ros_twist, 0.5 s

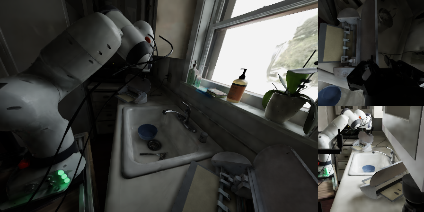R 636 515 239, 29 52 -80, 87 22 45, 46. Camera 120 -421 441, 56 71 -42, 81 -58 11

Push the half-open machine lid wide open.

twist: {linear: {x: -0.002, y: 0.000, z: -0.001}, angular: {x: 0.00, y: 0.00, z: 0.00}}
gripper: {position: 0.046}
